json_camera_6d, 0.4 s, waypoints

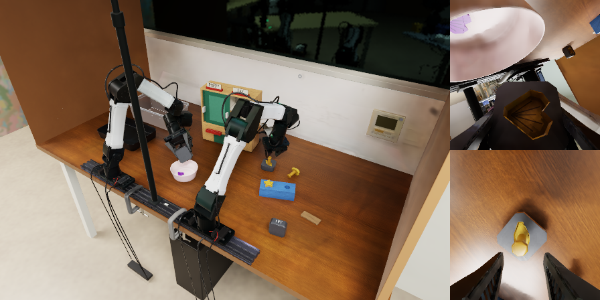R 206 20 1406, -10 67 73, 95 -17 28, 44. L -176 10 1350, 38 84 -38, 88 -45 -12, 60. Camera 901, -1 -82 -57
{"right": {"position": [0.206, 0.020, 1.406], "rotation": [-0.307, -0.721, 0.622, 0.947, -0.165, 0.276], "gripper": 0.044}, "left": {"position": [-0.176, 0.010, 1.350], "rotation": [0.275, 0.294, 0.915, 0.884, -0.452, -0.120], "gripper": 0.060}}

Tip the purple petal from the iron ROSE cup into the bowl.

{"right": {"position": [0.235, 0.011, 1.380], "rotation": [0.022, -0.732, 0.680, 0.998, -0.027, -0.061], "gripper": 0.058}, "left": {"position": [-0.159, -0.034, 1.385], "rotation": [0.098, 0.028, 0.995, 0.927, -0.367, -0.080], "gripper": 0.019}}
